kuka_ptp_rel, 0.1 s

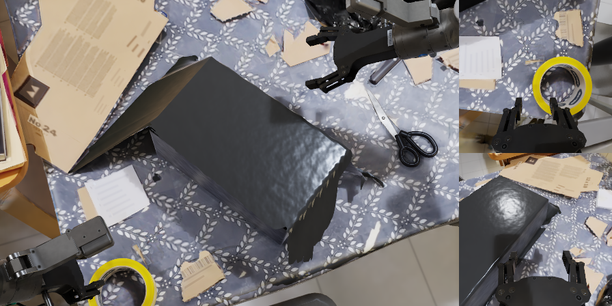R joints 56 52 -55 -69 37 15 63, 535 -218 156, 29 76 -57, 93 -36 -1, 72. L joints -33 75 48 -115 -22 36 -58, 332 217 75, 7 -42 -90, -99 -16 0, 45. Camera 165 40 959, 31 -10 -95, -30 -95 0

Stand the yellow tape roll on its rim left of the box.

R: GRIP(72.4)
L: PTP_REL {A1 0.22, A2 -0.36, A3 0.20, A4 0.10, A5 0.19, A6 0.00, A7 0.37}
L: GRIP(45.2)
